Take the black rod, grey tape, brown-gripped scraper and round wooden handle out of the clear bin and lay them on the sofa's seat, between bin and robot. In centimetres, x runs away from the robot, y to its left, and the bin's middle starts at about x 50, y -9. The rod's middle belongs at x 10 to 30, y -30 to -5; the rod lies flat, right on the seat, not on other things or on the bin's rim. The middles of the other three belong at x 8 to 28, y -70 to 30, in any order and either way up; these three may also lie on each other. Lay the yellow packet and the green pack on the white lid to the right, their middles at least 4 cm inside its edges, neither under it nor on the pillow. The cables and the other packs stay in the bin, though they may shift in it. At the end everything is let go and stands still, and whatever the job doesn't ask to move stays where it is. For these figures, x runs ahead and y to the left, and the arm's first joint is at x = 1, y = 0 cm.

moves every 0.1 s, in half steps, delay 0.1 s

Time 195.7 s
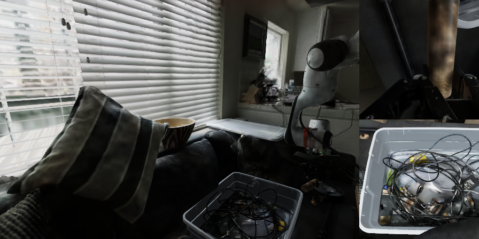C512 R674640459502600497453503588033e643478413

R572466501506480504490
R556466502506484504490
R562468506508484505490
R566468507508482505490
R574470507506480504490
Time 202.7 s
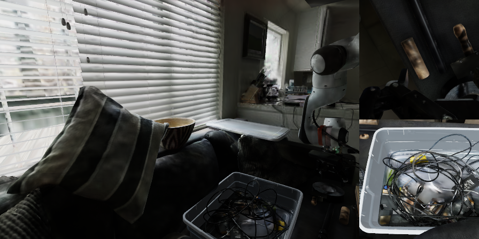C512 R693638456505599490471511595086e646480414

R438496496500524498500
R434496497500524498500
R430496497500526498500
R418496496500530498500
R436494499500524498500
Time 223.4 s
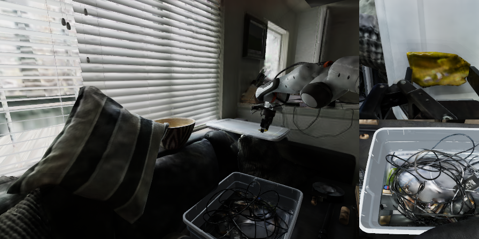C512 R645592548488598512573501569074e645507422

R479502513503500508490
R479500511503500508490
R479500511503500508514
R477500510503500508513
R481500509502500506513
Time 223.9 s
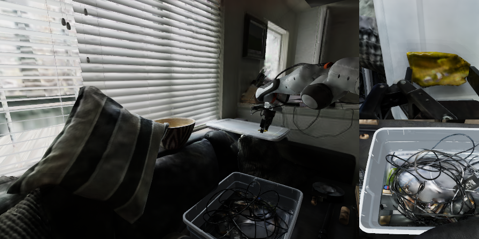C512 R645593548486598513573501569076e645508422

R488502505502500502508
R496502504
hold
hold
hold
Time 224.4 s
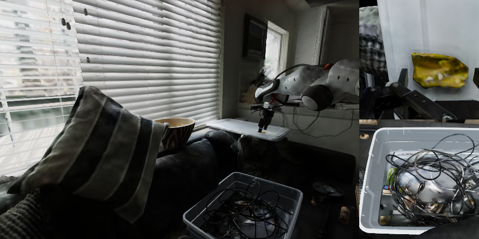C512 R642593549484598513572502569087e645509422

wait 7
R503456488
R506414476
R500408448500500498460
R490418415498502496460
R483446399496500496460
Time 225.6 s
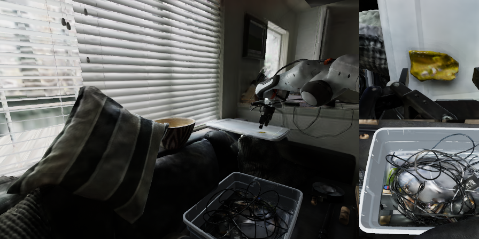C512 R644584549486598515574500568080e643503421

R477476376496500494469
R478496364494500494479
R482504354495500492488
R489504375494498494500
R489502373496498494500
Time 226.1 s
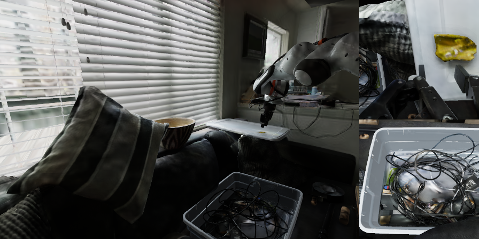C512 R639579536491598516576497565044e629484412

R489498369496498494500
R488498361497498492500
R489496379496496494500
R485498377496496494500e486410423
R485500373496496494500
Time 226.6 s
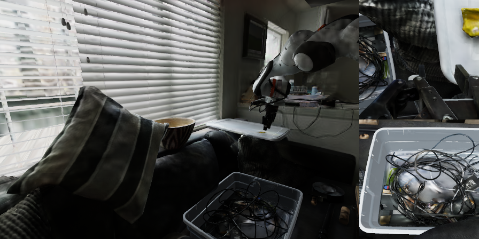C512 R637580521496599516577493564044e621473401

R486502363497498492500
R486500383496500494500
R481508380496500494500
R479518378496500494500
R483526378497500492500
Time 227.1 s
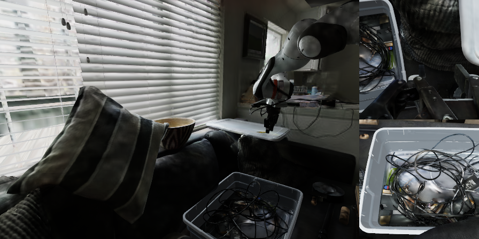C512 R634580507500599516577490563044e617464392

R481542380497500492500
R480554384497500490500
R482556394497500490500
R483566405497500490500
R482576416497500492500
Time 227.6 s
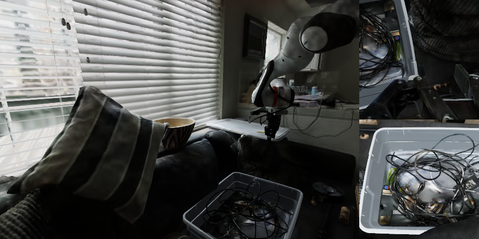C512 R630588493506599515578486561044e612462385

R483588425499500490500
R492572441499500492500
R492576443499500492500
R490580445499502492500
R486588443501502490500
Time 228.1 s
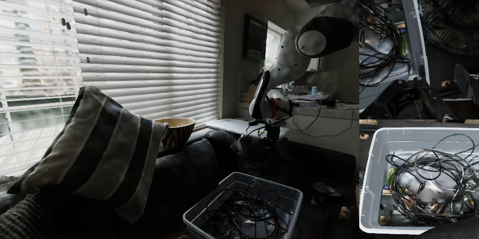C512 R627601484511598514579483560044e607466384

R490572449501500492500
R490576449501500490500
R490580447499500490500
R488586445499500490500
R491570455501500490500
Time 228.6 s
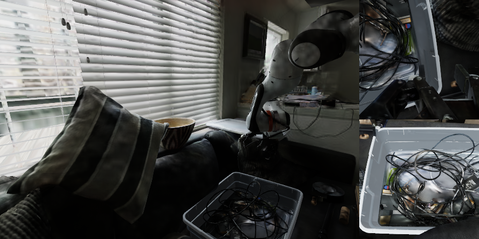C512 R624614478515598513579480558044e601474385

R489572457501500490500
R487576459501500490500
R483586457501500490500
R487570463503498492500
R489574463503498490500
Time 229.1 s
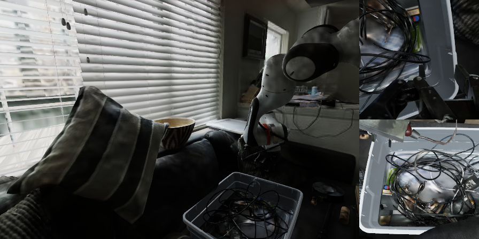C512 R621628471520597512580477556044e596483386

R491578463503500490500
R489586463501500490500
R492568471503498492500
R500574478503498492500
R507574484502498494500
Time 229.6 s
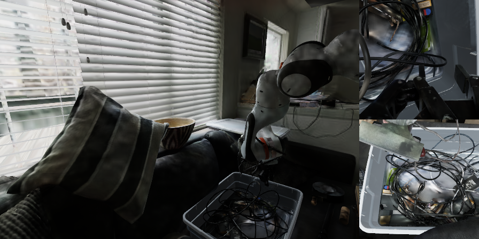C512 R619642466525596511580473554044e591494386

R509576489502498494500
R509560491
R510554497
R512546499
R510542501
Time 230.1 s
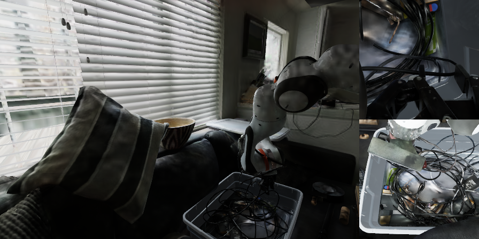C512 R620653465528595512579471554044e590504387

R510536501
R508532499
R506526498
R504524496
R504522496
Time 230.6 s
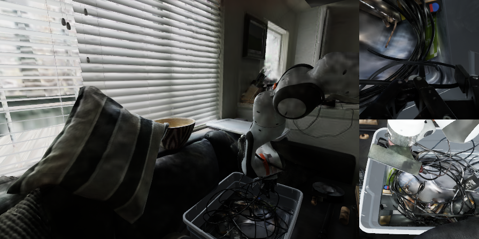C512 R622659466528595511579471553044e591509390

R504522494
R504518494
R504512494
R502506494
R501504492
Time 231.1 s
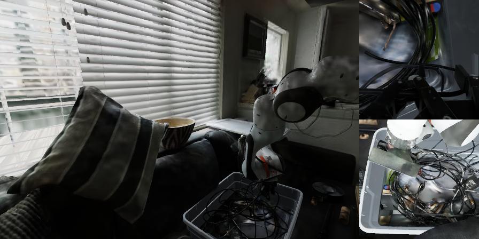C512 R622662466528595512579470553044e591512390

R501502492
R501500492
R503498492
R505496492
R506496494
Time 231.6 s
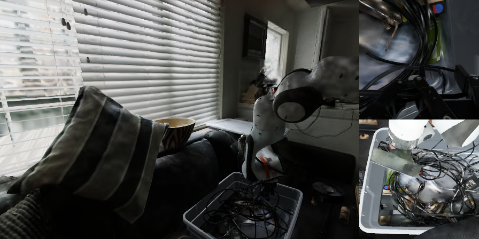C512 R622663466527595513579470554044e592512391

R504496494
R502496496
R498496496
R498496498
R496496498
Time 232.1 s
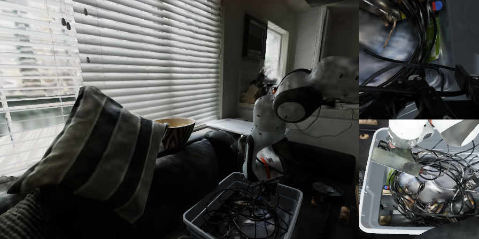C512 R623663465528595513578470555044e592512391

R498494498
R498494498
R498496498
R498496498
hold
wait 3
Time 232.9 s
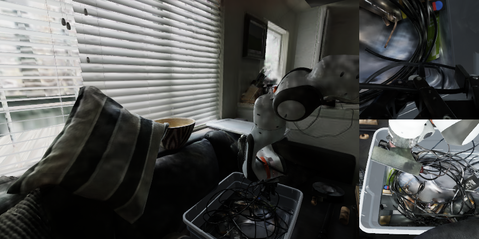C512 R622662465527595512578471555044e592511391

hold
R504522504498498502500
R508542507
R511560511498496504500
R513574521
R514580525500496502500
R514580527500496502500
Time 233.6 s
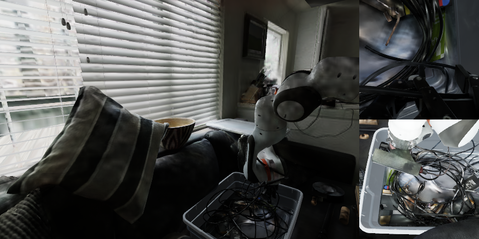C512 R624667464525596510578474556044e594513394

R510572525
R506564523
R505556520
R503546518
R503542516
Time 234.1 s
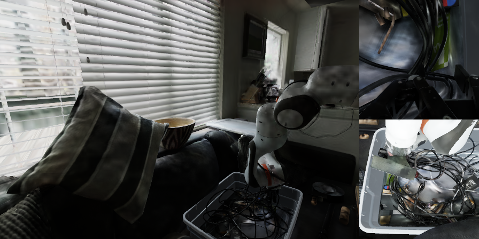C512 R625675466524597509578475557044e597520397

R503540516
R503536516e515536511
R505538514e517536511
R507540515
R507538513
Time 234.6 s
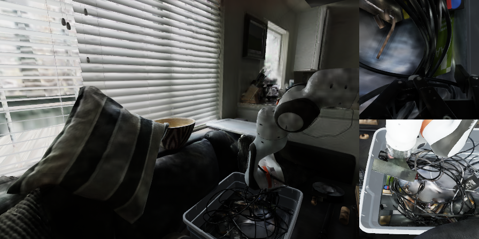C512 R625678466523597510578475558044e598523398

R507534513
R505530510
R503526510
R503524510
R503524510
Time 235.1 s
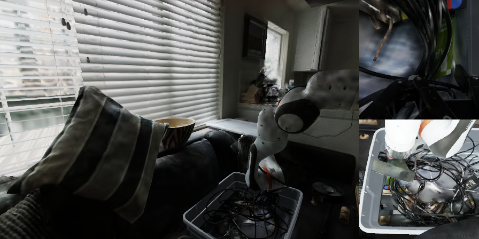C512 R626679467523597510578476558044e600525399

R503522508
R506516506
R504510506
R502502504
R500500500
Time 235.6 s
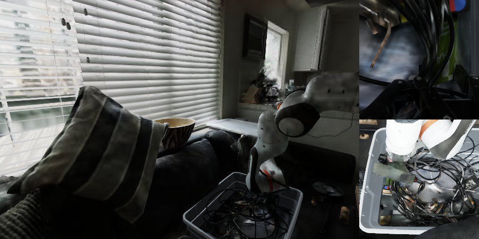C512 R626682467524596511578474558044e600527399

hold
hold
hold
R502502498500500500460
R502502498500500500460
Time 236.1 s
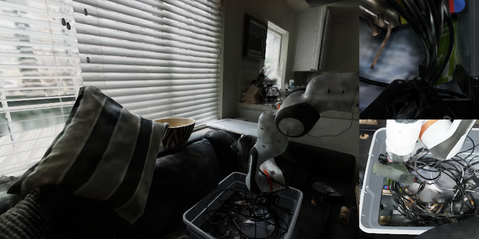C512 R626682468524596511578474557042e600528399

R502502498500500500460
R502502496498500500467
R502502496498500500470
R502502496498500500470
R502502496498500500470
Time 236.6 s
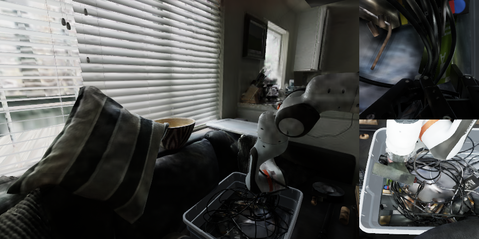C512 R626682468524596511578474557030e600527399

R502502496
R502502496
R502502496
R502502496
R502502496
R502502496
R502502496
R502502496
R502502496
R502502496
R505494492
R507486488
R509478485500500502490
R509468483502500504490
R507456482507500509490
R505442486511500513490
R492436497513500515490
R479430511515500517490
R462434529515500515490
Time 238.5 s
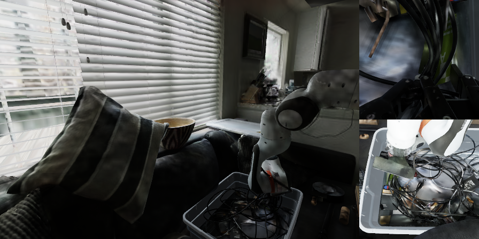C512 R628681466520597514579476557030e604524403

R447440540515500513490
R436446550515500513490
R428452555517498511490
R419460562515498511490
R413462570515498511490
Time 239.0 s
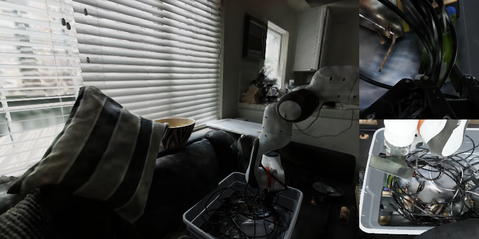C512 R622678470513597518581479555030e608521407

R408466578515500509490
R404472577513500509490
R404476577512500507490
R404478575512500507490
R426480559510502505490
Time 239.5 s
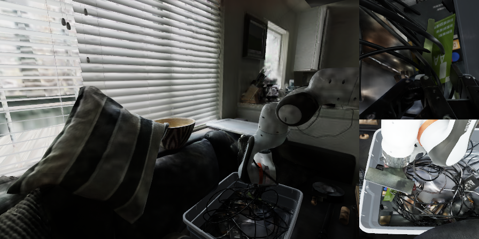C512 R609676481508597522581481555030e606523405

R445462542508502503490
R462442529506502500490
R468418522
R469396514502502498490
R474406504
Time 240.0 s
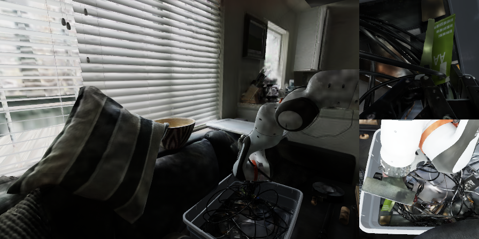C512 R602671488507596525581479555030e602523402

R478422494
R485442489
R491458487
R493464489
R491464491
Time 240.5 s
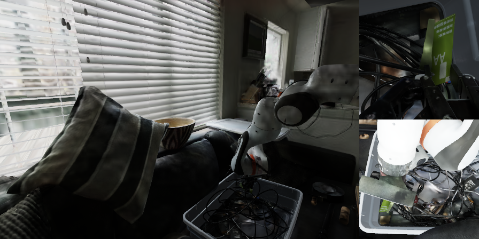C512 R601666488508597525581479555030e600518400

R488464493
R490470493
R496482496
R502494496
R506504500
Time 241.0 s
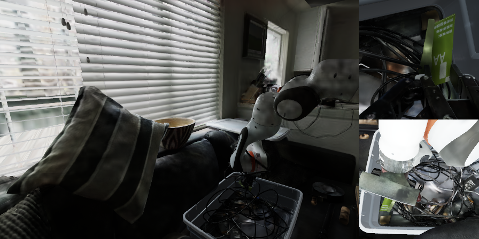C512 R599660487508597525582479554030e599514399

R506508502
R502508504
R500506506
R497506508
R497506508
R497506508
R497506508
R497506508
R512464497
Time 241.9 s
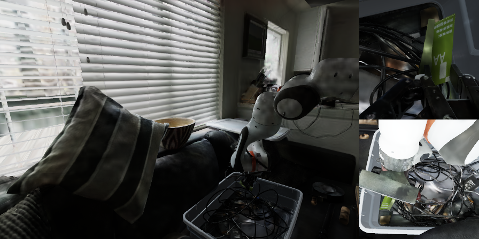C512 R600660487508597525582479554030e599512399

R527420486
R542378473
R549346457
R537370455
R540364449
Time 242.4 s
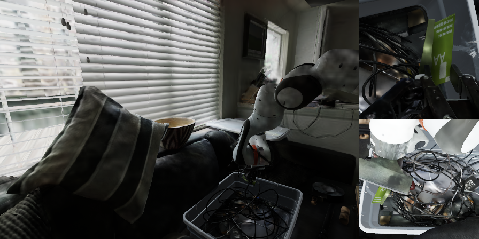C512 R605649488509596527582478553030e600504399

R544362447
R555352454496494498490
R559340458496494498490
R561338464494492498490
R559340466492492497490
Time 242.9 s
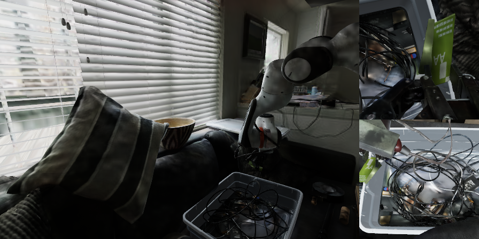C512 R614626488510595529582476552030e603483395

R560344472492490499490
R560348478492490499490
R559356482490490499490
R557362488490490499490
R556378500492492501490
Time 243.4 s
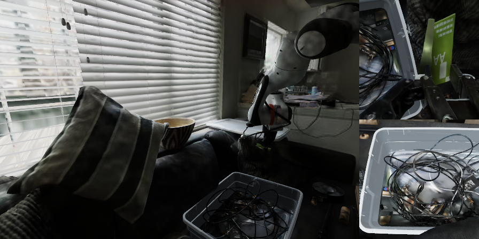C512 R627595493512595529579473556030e610465386

R555392512494492504490
R550420524494492504490
R546442535494492504490
R535460539494492504490
R534474551496492504490
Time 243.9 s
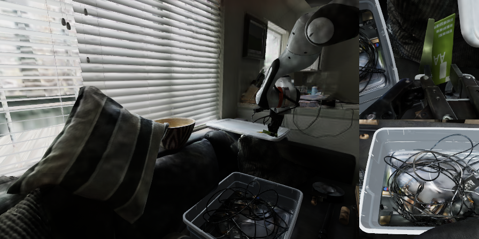C512 R637580500512595529578473557030e616458385

R536484561496492504490
R535494571496494502490
R536502579496494502490
R536508585498494502490
R534512589498494502490
